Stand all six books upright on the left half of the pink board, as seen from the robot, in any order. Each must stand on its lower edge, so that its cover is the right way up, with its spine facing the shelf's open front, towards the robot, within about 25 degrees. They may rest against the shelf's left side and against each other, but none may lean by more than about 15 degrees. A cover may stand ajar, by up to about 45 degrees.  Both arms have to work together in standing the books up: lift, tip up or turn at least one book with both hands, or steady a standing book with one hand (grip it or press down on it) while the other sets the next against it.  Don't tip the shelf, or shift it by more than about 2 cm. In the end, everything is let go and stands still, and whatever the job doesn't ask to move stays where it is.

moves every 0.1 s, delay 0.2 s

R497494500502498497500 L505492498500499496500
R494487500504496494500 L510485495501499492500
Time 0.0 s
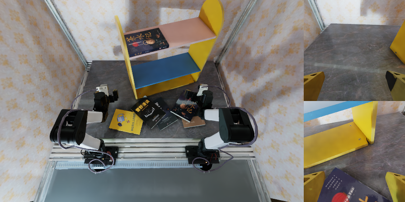C561 R575694379494542590599517499093 L422690377488535593599500512093

R490475500507492489500 L521469486502497484500
R485463500511489484500 L529453480504495478500
R481454500513487481500 L533446471504494474500
R479453500514486480500 L532450466502492472500
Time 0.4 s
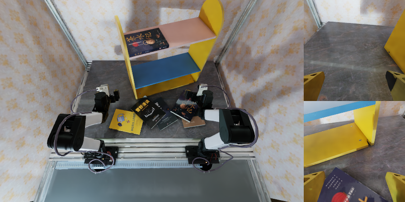C561 R574692379493541591599511502093 L426686375492536593599492511093

R480455501513486479500 L530453464500491471495
R480454502514485479500 L529455463499490471495
R479450503514484479495 L526454465499489472495
R478446504516484479495 L523453467499488472500
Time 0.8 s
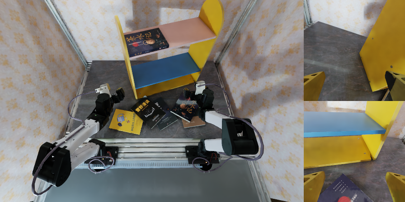C561 R569681378488532594599492515093 L441669364502531595593466509090

R477445503516484478495 L519451473500488472500
R476447502516484478500 L516450477501488472500
R476447501515484478500 L513448485503488471500
R476447500515483479500 L512445490504488471500
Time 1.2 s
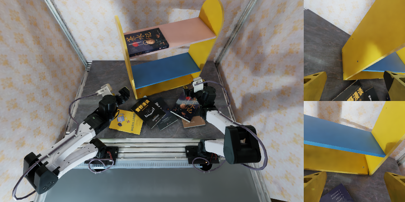C561 R564668379480523595592470526087 L454655355509530595581442511087

R476447499515483479500 L511444499505489471495
R476447498515483479500 L512445506505490471495
R475448497515483479500 L512446512506492472500
R475448496515483479500 L513444515506493471500
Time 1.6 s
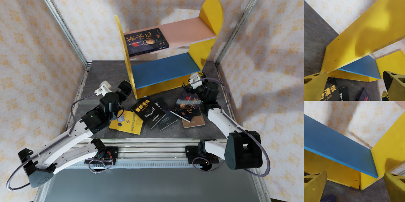C561 R559656380470516594579449534087 L461639352511524597560421513084

R475448495516483479495 L514441518508495471500
R475449494516483479495 L515437519509495469500
R475449493515483479500 L516435517511496469500
R475449493515483479500 L518432515512497467500
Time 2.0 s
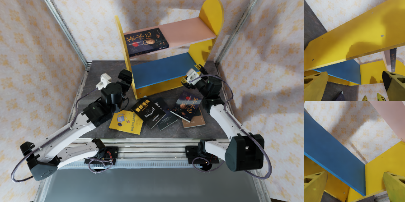C561 R553643381459512591562431537083 L467626357511518598539409513082

R475450493515483479500 L515438508511497471500
R475455493514483479500 L512445503510497475500
R475460494512483478500 L506460498508497482500
R475464495511484478500 L501472498506497487500
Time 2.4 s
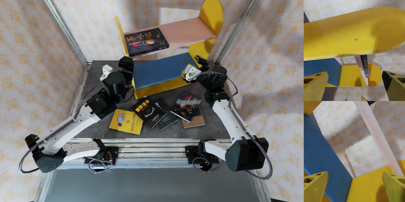C561 R547627380449507586542415532082 L473612362512509599515401507082

R475466495511484478500 L497479499505497491500
R476469494510485480500 L497481499504497493500
R481479494507488484500 L497481499504498494500
R484484494505489486500 L498482499504498494500
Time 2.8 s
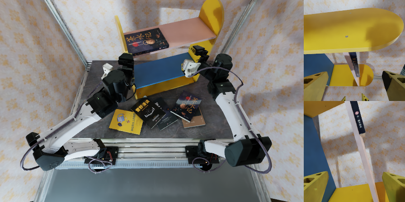C561 R541614380439507579519405524082 L475608362512505599507400504082

R486487494504490488500 L498484499504499495500
R486485495504491489500 L499489499503499496500
R487485494504491491500 L500495500
R488487494503492492500 L500498500
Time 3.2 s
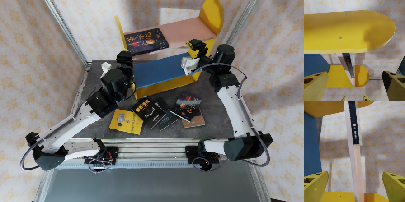C561 R538608380433511574504402518082 L474604362510502599503400502082

R490490494503493494500
R490491495502494494500
R490490495502494495500
R490488495503494495500
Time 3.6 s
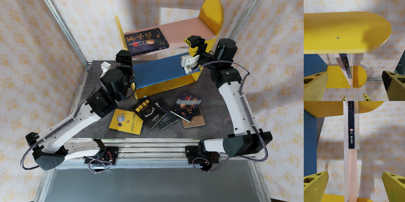C561 R536604380431513571496401514082 L474603362510500600501400500082

R492490495502495496500
R493493495501495497500
R494495495500496498500
R494496496500497499500
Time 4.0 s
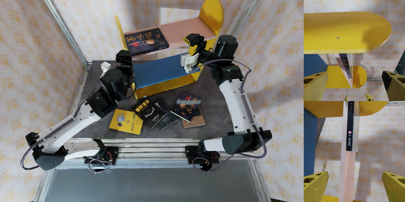C561 R535602380429515569491401512082 L474603362510500600501400500082

R495496496
R495495496
R496495496
R497497498
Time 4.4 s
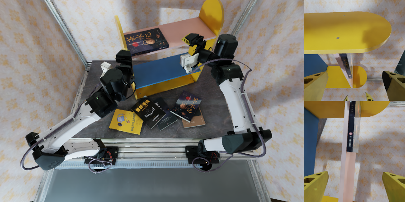C561 R534602379429516568489401512082 L474603362510500600501400500082

R498499499
hold
hold
hold
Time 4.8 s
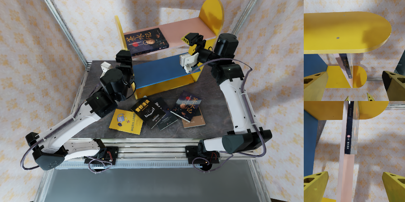C561 R533601379428516567489401511082 L474603362510500600501400500082

hold
R497512508500498501500
R495524517501495501500
R493531521501494501500
R493538527501494500500
R494536527503494500500
R495528524506494501500
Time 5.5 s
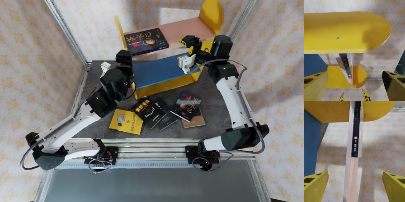C561 R531608382424517563489401513082 L474603362510500600501400500082

R493519526506496501500
R491510530506498501500
R491504530505500501500
R491497528506501501500
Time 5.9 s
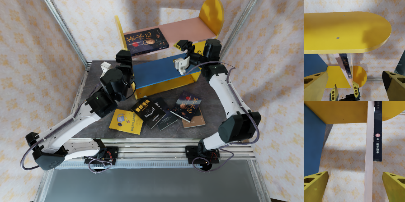C561 R528618390421518558488402514082 L474603362510500600501400500082

R491498518505501501500
R492502511505501501500
R493504507504502501500
R493507505503503501500
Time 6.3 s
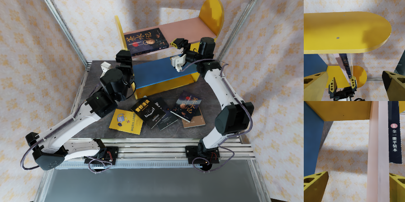C561 R524621397419516557488401511082 L474603362510500600501400500082

R489509501501504500500
R486510498500504500500
R490506498500504500500
R491506497
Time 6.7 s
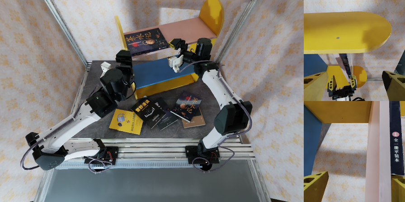C561 R521621397419514557488401508082 L474603362510500600501400500082

R489505492
R486504488
R484502486
R482501483
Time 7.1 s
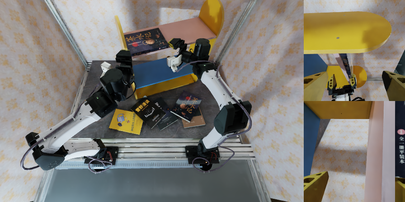C561 R520621398422514561488401508082 L474603362510500600501400500082

R482500480499497501500
R482498475499496501500
R485497469499496501500
R488497463500496501500
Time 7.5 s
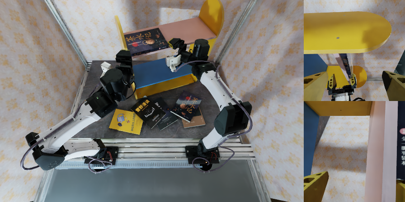C561 R520621398425515564489401509082 L474603362510500600501400500082

R490497458500495501500
R491497457500495501500
R490498458500494501500
R489498459501494501500
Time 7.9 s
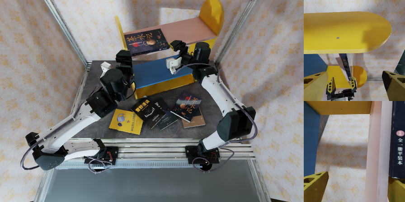C561 R522621394429515568489401511082 L474603362510500600501400500082

R488498459501494501500
R488498459501495500500
R487498458501495500500
R487499458501495501500
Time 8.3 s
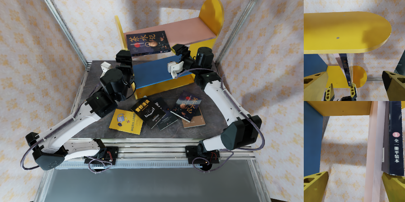C561 R524621387431515571490401511082 L474603362510500600501400500082

R486499459501494501500
R485499460501494501500
R484499461501494501500
R484500461501494501500
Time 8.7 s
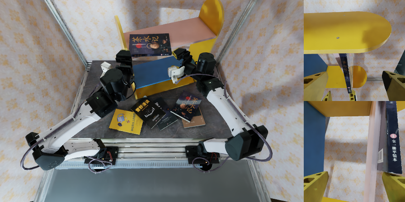C561 R526621380435516574490401512082 L474603362510500600501400500082

R489500469501493501500
R494501479502492501500
R502501485501492501500
R511501487501492501500
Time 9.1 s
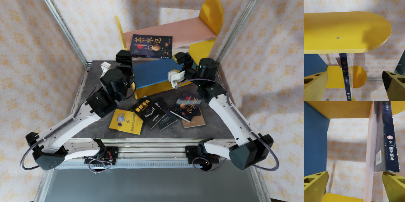C561 R526620373437516576490401512082 L474603362510500600501400500082

R522498484502493500500
R532495481502496500500
R537484489501494499500
R536476497499490498500
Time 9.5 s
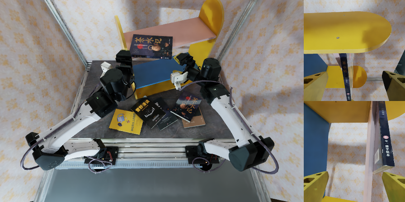C561 R529620371432515572490401511082 L474603362510500600501400500082

R535470505498487498500
R532468507498485498500
R530475504495483497500
R529478503494483497500
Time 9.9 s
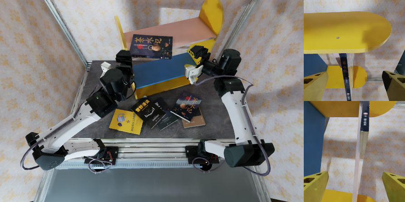C561 R542609373429514569489401508082 L474603362510500600501400500082

R530478502493483497500
R529481501493485501500
R518494496492489503500
R507508490491492504500
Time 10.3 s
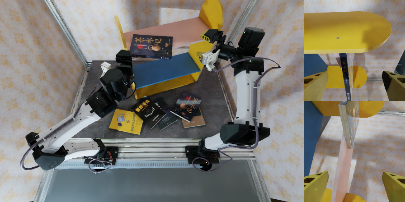C561 R554596379421516559483402504082 L474603362510500600501400500082

R499512488491495503500
R500507492494497502500
R501505495496499502500
R502504497497499502500
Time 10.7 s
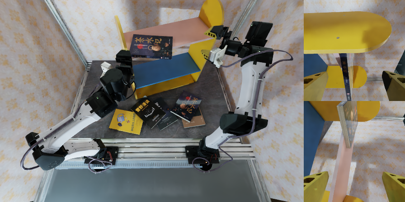C561 R556595379417518553484402508082 L474603362510501600501400500082

R502503498
R503504499
R503504500
R502503500
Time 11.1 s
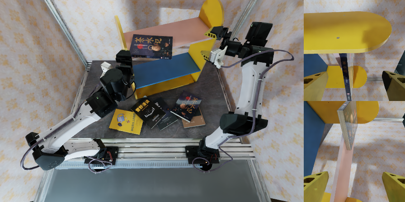C561 R556595378416517551485402509082 L474603362510501600501400500082

R501503501
hold
hold
hold
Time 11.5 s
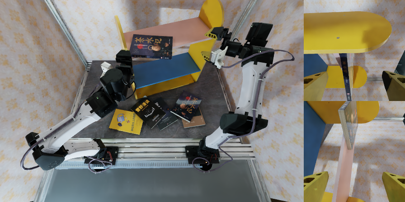C561 R557596378416517551486402510082 L474603362510501600501400500082

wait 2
L515503501500500500494
L530505502500500500494
L528504502
L530497503502498497500
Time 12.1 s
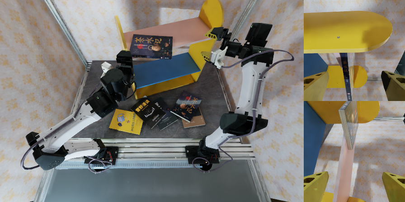C561 R557596378416518551486402511082 L476605362511502599502400502078

L527485502506496493500
L521478500507496491500
L526481501506497491500
L527481503506496491500
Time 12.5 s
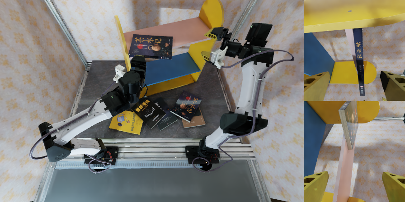C561 R557596378416518551486402511082 L488612363512506599508400505077

L522478502506496491500
L518483513506497492500
L510484522505497492500
L508482523505497492500
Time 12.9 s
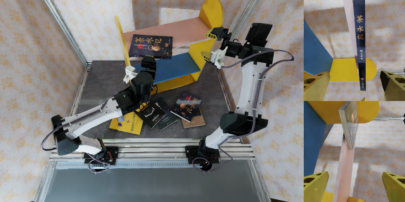C561 R557596378416518551486402511082 L497613364512505599507400504077

L505483525505498493486
L504483522505499493486
L504482521505500493492
L505482518505501493500
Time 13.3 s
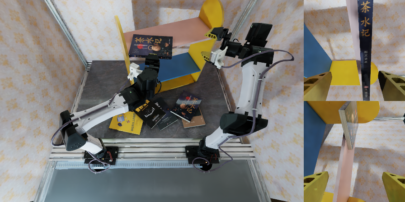C561 R557596378416518551486402511082 L500614371509505600507400504067

L506482514505502493500
L505482511505502493500
L505481510505502493490
L504481511504502494490
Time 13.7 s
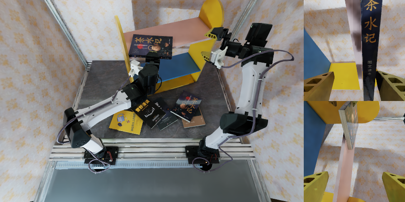C561 R557596378416518551486402511082 L500615376508504600506400504063

L504481512504501494495
L504482510504501494500
L504486508504501495490
L504487507503502495490
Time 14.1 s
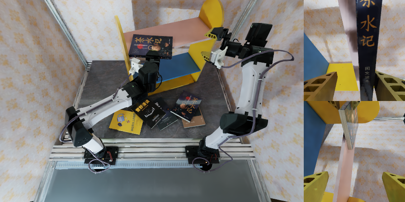C561 R557596378416518551486402511082 L501613378508503600505400503053

L503486506504502495494
L503486505504501495500
L503487504503501495500
L503487504503501495500
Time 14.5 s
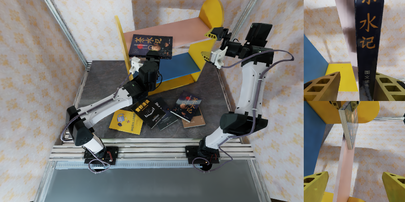C561 R557596378416518551486402511082 L501613379508503600505400503043

L503486504504501495500
L502488503503501495500
L501491502503501496500
L501493501502501497500
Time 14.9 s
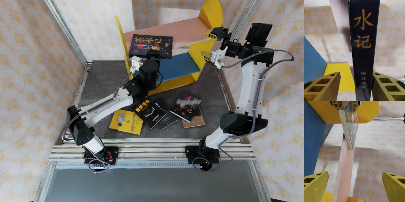C561 R557596378416518551486402511082 L501612380509502600503400502043

L501496500
L500498500
hold
hold
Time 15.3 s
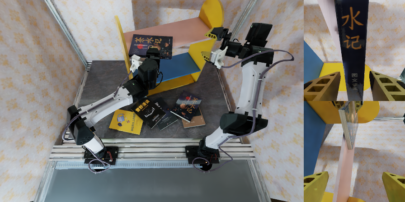C561 R557596378416518551486402510082 L502610380510500600500400500043

hold
L500500500500500500480
L500500500500500500480
L500500500500500500473
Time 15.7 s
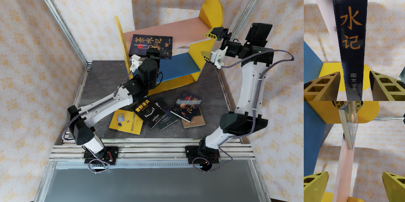C561 R557596378416518551486402510082 L502610380510500600500400500039

L500500500500500500483
L500500500500499500492
L499500500500499501492
L499500500500499501492
